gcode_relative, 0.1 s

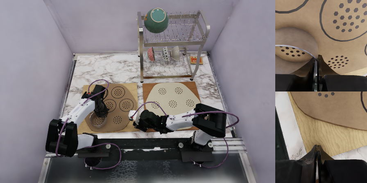R 118 51 31, 19 75 -63, 97 -25 0, 0. L 191 249 52, 19 2 -98, 52 -85 8, 5. Camera -165 40 972, 50 0 -87, -1 -100 0

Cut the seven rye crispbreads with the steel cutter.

T1 G91 G1 X0.0 Y0.0 Z0.0 A0.0 B-0.2 C0.0 S0.0
T2 G91 G1 X-3.9 Y0.1 Z-2.5 A-0.7 B0.5 C1.8 S0.0
